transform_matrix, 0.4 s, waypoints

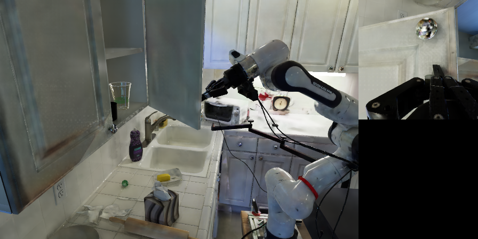R 355 7 587, 82 24 -51, -29 96 -1, 0. Camera 358 871 811, 9 -94 -34, -100 -9 0
matrix: -0.491 -0.285 0.823 0.355 -0.156 0.958 0.239 0.007 -0.857 -0.011 -0.515 0.587; gripper: 0.000

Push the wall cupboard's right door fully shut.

matrix: -0.496 -0.231 0.837 0.413 -0.120 0.973 0.198 0.043 -0.860 -0.003 -0.511 0.593; gripper: 0.001
